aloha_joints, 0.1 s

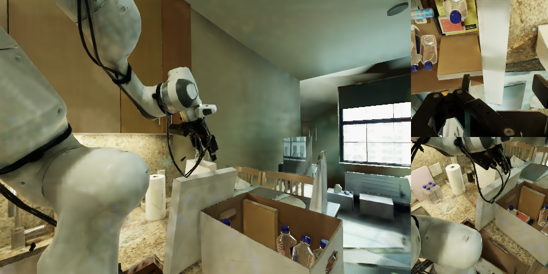R joints 15 -39 -8 -156 -16 141 38, 438 38 466, 42 -3 -90, 30 95 11, 72. Camera -105 -348 547, 81 59 0, 59 -81 -2
[0.257, -0.686, -0.143, -2.718, -0.287, 2.464, 0.662, 0.85]

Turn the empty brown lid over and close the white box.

[0.292, -0.779, -0.254, -2.830, -0.245, 2.570, 0.564, 0.86]
